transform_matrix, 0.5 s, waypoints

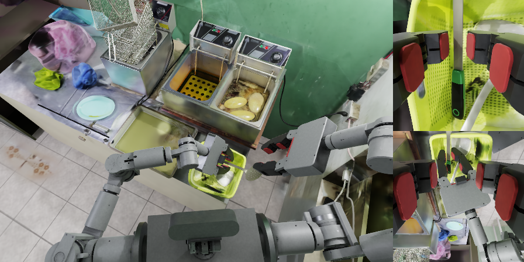R 289 -260 399, 22 36 -91, -85 53 1, 74. L 393 -172 69, 9 -47 -88, -80 49 -34, 39. Camera -14 12 1239, 47 -2 -88, -7 -100 -2
right matrix: -0.487 -0.846 0.218 0.289 -0.765 0.533 0.361 -0.260 -0.421 0.009 -0.907 0.399; gripper: 0.074
left matrix: -0.587 -0.805 0.089 0.393 -0.739 0.488 -0.465 -0.172 0.331 -0.339 -0.881 0.069; gripper: 0.039

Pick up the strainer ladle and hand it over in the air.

right matrix: -0.486 -0.845 0.223 0.290 -0.767 0.534 0.356 -0.260 -0.420 0.002 -0.908 0.399
left matrix: -0.589 -0.804 0.079 0.393 -0.737 0.493 -0.462 -0.172 0.333 -0.331 -0.883 0.069; gripper: 0.046
